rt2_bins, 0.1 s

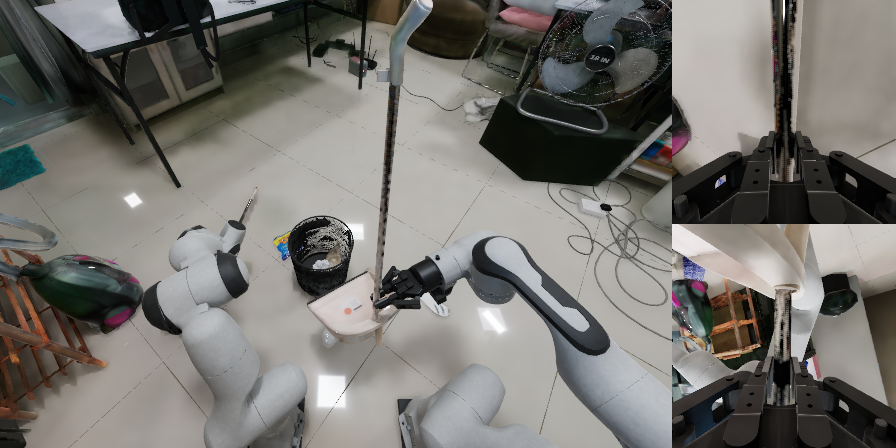R 215 -42 510, -39 89 -25, -91 -34 24, 15. L 463 594 78, -32 47 -82, -13 -88 -46, 15. Camera -75 77 1173, 62 -1 -78, 1 -100 2

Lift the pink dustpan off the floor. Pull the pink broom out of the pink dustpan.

0 128 123 123 129 128 130 254 128 128 125 128 128 128 255
